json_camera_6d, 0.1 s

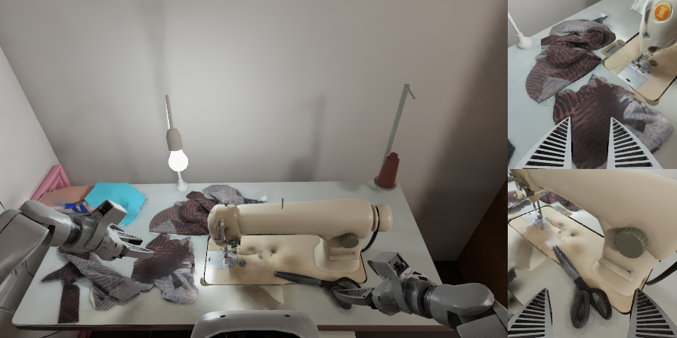R 258 282 915, -35 12 93, 79 -50 36, 114. L -313 223 1014, 42 33 84, 71 46 -54, 50. Camera 942, -2 -75 -67
{"right": {"position": [0.258, 0.282, 0.915], "rotation": [-0.506, -0.859, -0.084, 0.786, -0.499, 0.364], "gripper": 0.114}, "left": {"position": [-0.313, 0.223, 1.014], "rotation": [0.567, -0.823, 0.041, 0.707, 0.461, -0.537], "gripper": 0.050}}

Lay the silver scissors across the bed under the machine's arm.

{"right": {"position": [0.260, 0.287, 0.926], "rotation": [-0.615, -0.786, -0.053, 0.688, -0.568, 0.452], "gripper": 0.114}, "left": {"position": [-0.313, 0.223, 1.013], "rotation": [0.566, -0.823, 0.041, 0.708, 0.461, -0.536], "gripper": 0.050}}
